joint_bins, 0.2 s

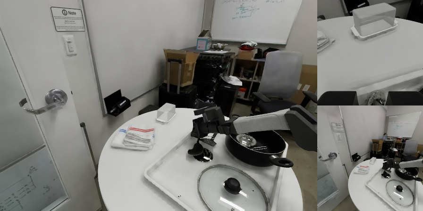R joints -4 184 148 5 4 6, 702 -59 24, 85 -14 -51, -19 -98 -6, 10. Camera 346 590 579, 62 -64 -46, -71 -70 1

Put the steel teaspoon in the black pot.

128 129 131 126 128 128 0
